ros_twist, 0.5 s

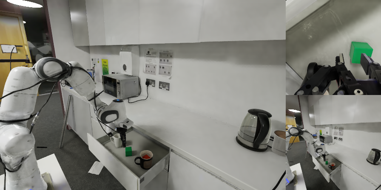R 540 -55 -67, 8 -4 -100, 48 88 1, 36. Camera 48 -762 578, 66 69 -30, 73 -69 1

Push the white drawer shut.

twist: {linear: {x: -0.128, y: -0.042, z: 0.066}, angular: {x: 0.02, y: 0.05, z: 0.15}}
gripper: {position: 0.000}
